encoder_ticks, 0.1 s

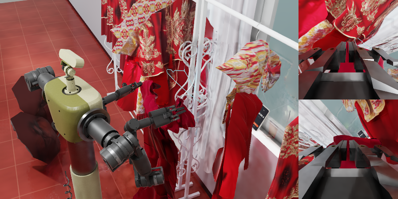R joints -72 90 39 -118 -59 75 95, 614 -201 1201, 99 -17 -1, -13 -70 -70, 6. L joints -91 -98 152 -107 81 71 -118, 626 211 1173, 99 12 -5, 11 -55 82, 6. Torso joints 248. Base. Camera -487 -1230 2298, 53 63 -56, 77 -64 0
1226,3073,2493,708,1371,2903,3123,6,1018,933,3774,827,2969,2856,701,6,248,0,0,2048

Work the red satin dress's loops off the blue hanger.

1243,3065,2455,696,1366,2944,3110,0,1033,932,3790,809,2984,2869,710,0,248,0,0,2048
